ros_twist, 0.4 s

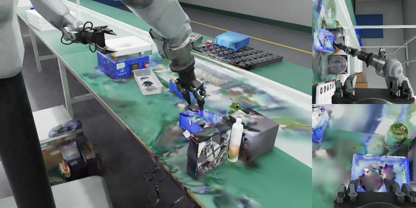R 571 -166 100, 36 14 -92, 34 -94 -1, 54. L 372 113 262, 42 -91 0, 0 1 100, 63. Camera 162 -858 530, 32 82 -47, 93 -36 0

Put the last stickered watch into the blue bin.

right_twist: {linear: {x: 0.006, y: 0.000, z: -0.014}, angular: {x: 0.00, y: 0.00, z: -0.06}}
right_gripper: {position: 0.033}
left_twist: {linear: {x: 0.000, y: 0.000, z: 0.000}, angular: {x: 0.00, y: 0.00, z: 0.00}}
left_gripper: {position: 0.062}
